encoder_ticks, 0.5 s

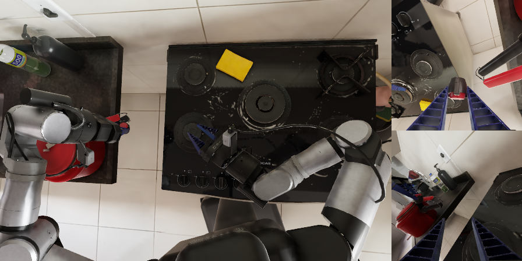R joints -60 -58 97 -139 49 68 53, 371 -4 124, 83 55 -6, 40 -68 -61, 48. L joints -109 69 -87 -72 123 88 -77, 443 209 186, -7 -18 -98, 67 72 -18, 33. Camera 280 -100 896, 11 12 -99, -31 -94 -15
1366,1383,3156,467,2609,2826,2649,48,813,2828,1054,1231,3444,3045,1175,33

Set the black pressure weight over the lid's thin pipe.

1366,1383,3156,467,2609,2826,2649,48,820,2884,1056,1216,3444,3037,1189,0
